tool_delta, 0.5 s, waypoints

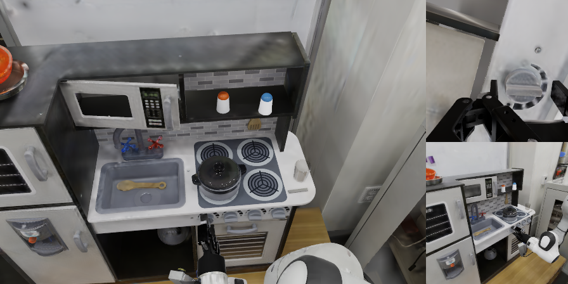R -14 914 517, -9 0 100, -28 -96 -3, 64. Camera 858, 0 74 67, 100 0 0

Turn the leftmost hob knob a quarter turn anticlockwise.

R501500471501500501499
